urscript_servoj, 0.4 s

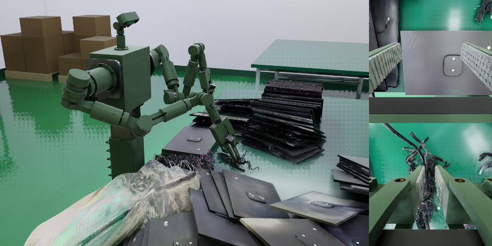R joints 156 -113 41 44 30 -76 -93, 606 -14 84, 37 29 -88, -49 -75 -45, 14. L joints -124 -121 116 -124 38 154 -2, 379 315 213, 21 0 -98, 0 -100 0, 82. Camera 944 -1676 871, -32 88 -34, 94 34 0
servoj([2.7169, -1.9771, 0.7209, 0.7618, 0.5199, -1.3205, -1.6263]) # right
rq_move(212) # right
servoj([-2.1634, -2.1174, 2.0188, -2.1651, 0.6595, 2.6821, -0.0405]) # left
rq_move(8) # left

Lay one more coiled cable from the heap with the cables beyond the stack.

servoj([2.6820, -1.9774, 0.7050, 0.7345, 0.5069, -1.2699, -1.6339]) # right
rq_move(226) # right
rq_move(1) # left
